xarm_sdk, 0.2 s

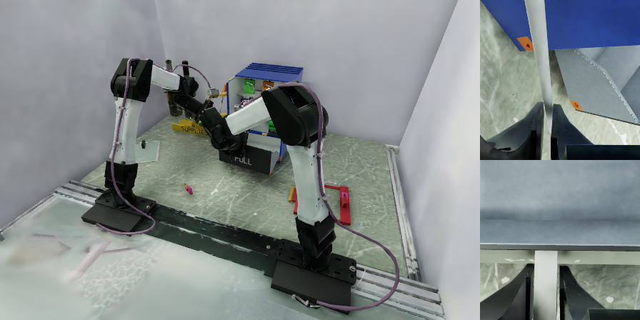R 300 9 105, 86 -10 -50, -11 -99 0, 12. L 422 176 110, 19 -82 -54, -53 -55 65, 4. Camera -447 -266 627, 77 29 -58, 35 -94 0
right.set_servo_cartesian([299.6, 8.9, 105.0, 179.8, -59.7, -6.2])
right.set_gripper_position(118)
left.set_servo_cartesian([421.9, 176.2, 109.8, 129.7, -32.7, -10.8])
left.set_gripper_position(43)

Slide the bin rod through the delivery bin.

right.set_servo_cartesian([298.4, 12.9, 104.9, 179.2, -59.7, -5.9])
right.set_gripper_position(0)
left.set_gripper_position(0)
